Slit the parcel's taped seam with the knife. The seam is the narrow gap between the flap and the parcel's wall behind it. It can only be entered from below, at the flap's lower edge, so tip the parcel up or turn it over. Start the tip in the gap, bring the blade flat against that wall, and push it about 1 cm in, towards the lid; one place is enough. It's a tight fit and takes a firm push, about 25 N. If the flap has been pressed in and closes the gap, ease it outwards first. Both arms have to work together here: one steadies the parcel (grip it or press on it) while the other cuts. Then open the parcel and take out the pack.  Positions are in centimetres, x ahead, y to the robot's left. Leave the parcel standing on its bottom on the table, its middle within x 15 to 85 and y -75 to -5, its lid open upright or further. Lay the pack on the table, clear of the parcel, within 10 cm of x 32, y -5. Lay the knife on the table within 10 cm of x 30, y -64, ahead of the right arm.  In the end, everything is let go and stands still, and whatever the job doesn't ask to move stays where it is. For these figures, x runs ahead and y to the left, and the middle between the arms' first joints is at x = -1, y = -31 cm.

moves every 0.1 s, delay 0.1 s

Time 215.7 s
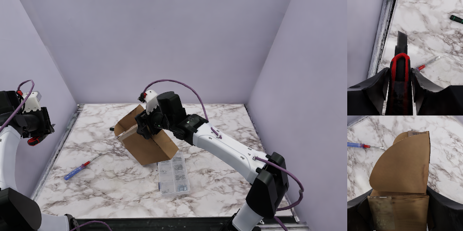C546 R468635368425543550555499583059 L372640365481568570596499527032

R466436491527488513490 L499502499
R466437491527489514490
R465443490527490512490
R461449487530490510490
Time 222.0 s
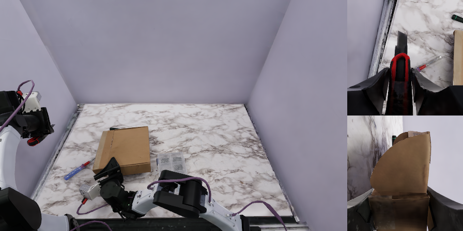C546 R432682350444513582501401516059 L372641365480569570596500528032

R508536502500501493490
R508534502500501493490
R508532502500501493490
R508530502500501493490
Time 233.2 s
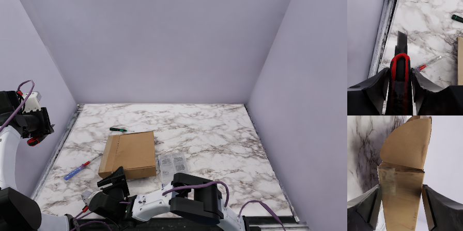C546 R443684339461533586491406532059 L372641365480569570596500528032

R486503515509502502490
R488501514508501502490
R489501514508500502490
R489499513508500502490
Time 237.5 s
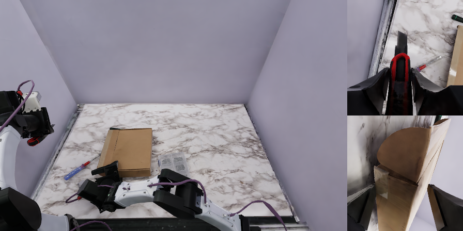C546 R435693348472553580483415550079 L372641365480569570596500528032

R511517474489501492500
R509516473492500492500
R504510473494499495500
R501508476495499496500
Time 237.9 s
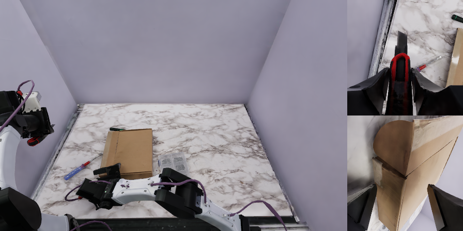C546 R438695345477562575481421559079 L372641365480569570596500528032

R502506480496499497500
R501502484498500497500
R501499487
R500496489
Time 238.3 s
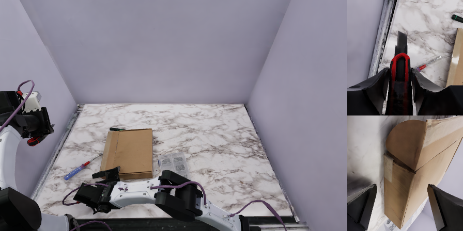C546 R439695341478564573480424561079 L372641365480569570596500528032

R500498490
R501500491
R501501492
R500501492
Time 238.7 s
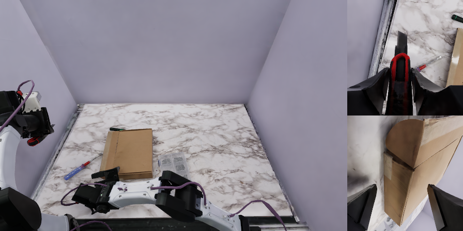C546 R439694340479565573479424562079 L372641365480569570596500528032

R500501492
R500501492
R499500493
R500500496
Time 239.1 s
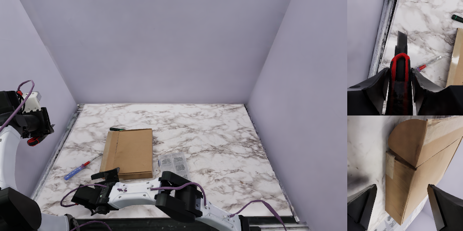C546 R439694339478565572478424562079 L372641365480569570596500528032

hold
R502500502
R502500503
R501500503
R501500503
R501500503
R501500502
R501500502
R501501502
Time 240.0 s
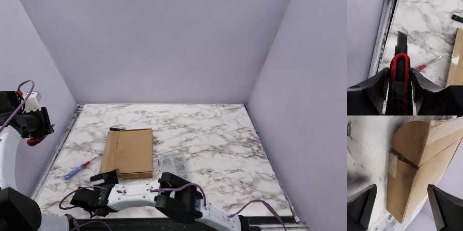C546 R439694338478565573478424561079 L372641365480569570596500528032

R501500502
R505486500
R508472499
R512458498
R510456498
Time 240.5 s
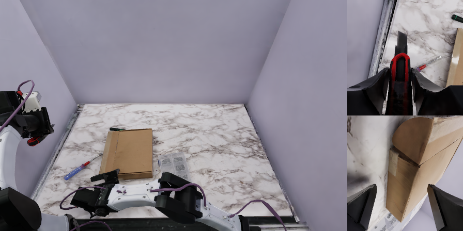C546 R440694338480566573475425561079 L372641365480569570596500528032

R514447504500500505460
R520446509500500505460
R528449514500500504460
R526464510499499501460
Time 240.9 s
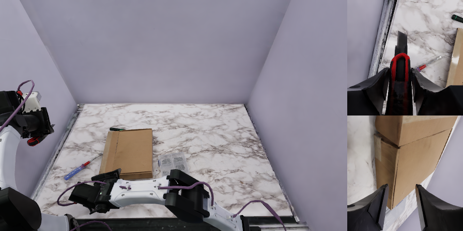C546 R444680339478564573479424561036 L372641365480569570596500528032

R530471511499499498463
R531476509498497497481
R538475509498497496500
R529477505498496497500
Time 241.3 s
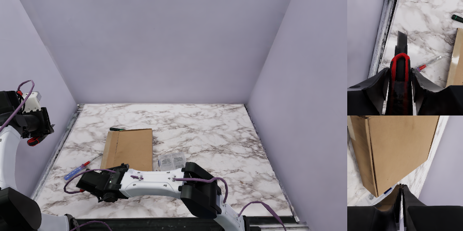C546 R451673343480564574481423561000 L372641365480569570596500528032

R528474506497496500500
R531477508497497500500
R539480509496497499500
R530484507496497500500
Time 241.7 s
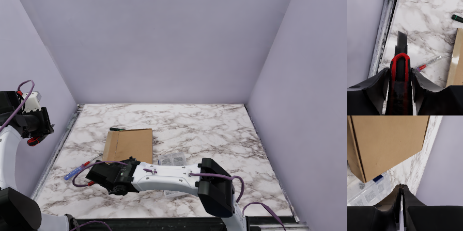C546 R461664347481564574482423561000 L372641365480569570596500528032

R530486509496499502500
R531491512495501503500
R538495517493503504500
R528496512494502504500
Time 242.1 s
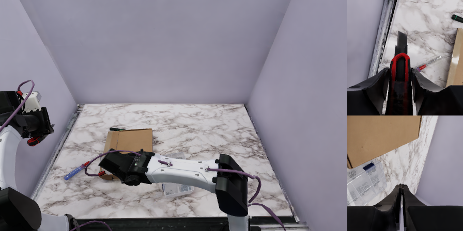C546 R470660351482564574486424563000 L372641365480569570596500528032

R529495513494503506500 L510499512501503500490
R529497512493504507500 L519499524502507501490
R534501514492506509500 L527499535503510501490
R526501510493505508500 L522497531503508502490
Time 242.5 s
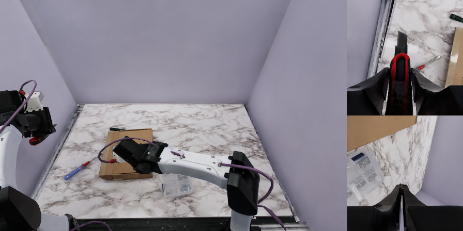C546 R479658358485566574494425566000 L375642367483569570597500524032

R528501510494506509500 L521494530505507502490
R525502509494506511500 L522492530506507502490
R529504510493508512500 L528491536507508502490
R521502508494506511500 L523493530506506502490
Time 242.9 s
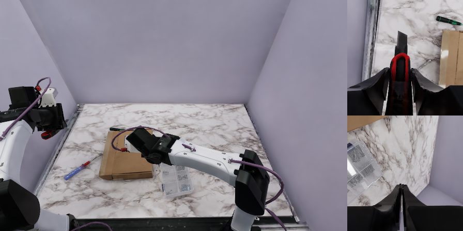C546 R489657364489568572505428569000 L382643376490568573599500514032

R521501509495507512500 L524494529505506502490
R521503507495507512500 L525493528505505502490
R524504508494508514500 L532492532506507502490
R518503505495506512500 L526493526506505501490
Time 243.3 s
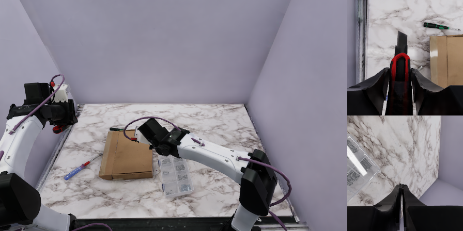C546 R497657369491570571518431570000 L391643384497566575600500504032

R519501506496507513500 L527494524506505501490
R518502505496506513500 L528493524506505501490
R522504506496508515500 L535494528506507501490
R516503505497506513500 L529494524505505500490
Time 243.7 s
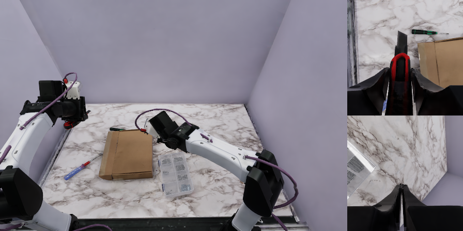C546 R505657373494571570531435569000 L400643390503564576600501496032

R517502506497507513500 L530494522506505500490
R515501506498506514500 L531493521506505500490
R519502507497508515500 L538492524507506500490
R515501504498506513500 L531493520506505500490
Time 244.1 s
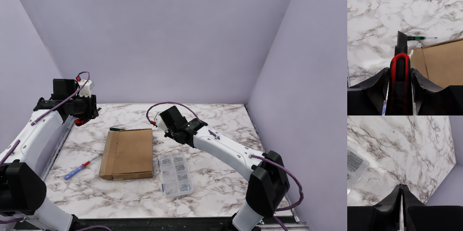C546 R514657377496573569546440566000 L412644396510563577599501486032

R515500504499506514500 L533494519506505500490
R514501503499506514500 L533494517506505500490
R518502504499508516500 L541493520507506499490
R513501504499506514500 L533493517506504499490
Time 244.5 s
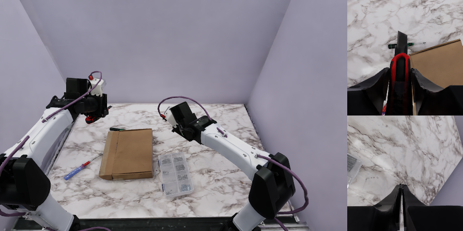C546 R522657379497573568558445561000 L422645400517561578598501478032

R514501504500507514500 L535494515506505499490
R513501504500506514500 L535493515506504499490
R517500504500508516500 L542493516507506499490
R512500503500506513500 L534493514506504499490
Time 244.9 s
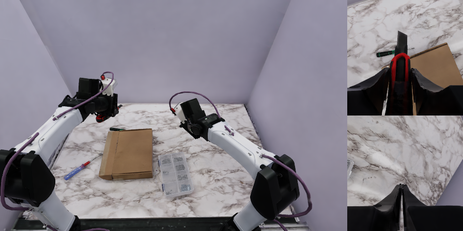C546 R528658381499574568567451555000 L432646403522559577596501472032

R513499503501506514500 L537495512506505498490
R512500502501506514500 L536494511506504498490
R517500503502508516500 L544494512507505498490
R513498503502506513500 L535493511506504498490
